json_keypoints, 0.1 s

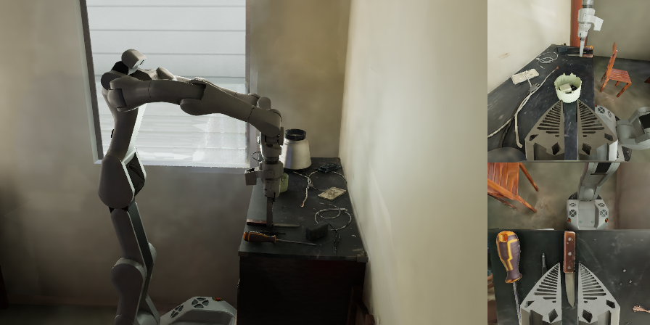R 566 -248 25, 0 0 -100, 1 100 0, 41. L 556 214 91, 17 -75 -64, -97 -22 0, 32. Camera 614 -1771 814, -9 94 -34, 100 10 0
{"right": {"points": [565.5, -248.2, 145.3, 565.4, -278.7, 25.4, 566.1, -218.2, 25.2]}, "left": {"points": [535.6, 304.2, 167.6, 530.9, 208.6, 90.8, 581.2, 220.1, 90.7]}}

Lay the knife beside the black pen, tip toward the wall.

{"right": {"points": [565.0, -246.9, 145.6, 564.8, -278.1, 25.6, 565.4, -215.9, 25.6]}, "left": {"points": [535.6, 304.3, 167.6, 530.4, 208.6, 90.8, 581.7, 220.3, 90.6]}}
